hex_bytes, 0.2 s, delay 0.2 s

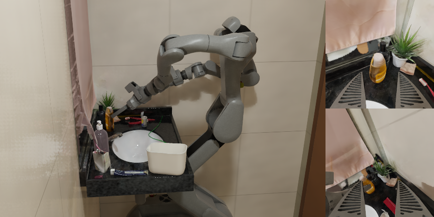R -109 624 2028, -92 38 6, 21 38 90, 90. L -257 725 1910, -73 62 30, 38 0 93, 89. Camera 836, 0 34 94, 100 0 0

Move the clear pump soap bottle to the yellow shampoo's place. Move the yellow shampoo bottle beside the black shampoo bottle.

8008008008008008003BA8248067C08008008003D3
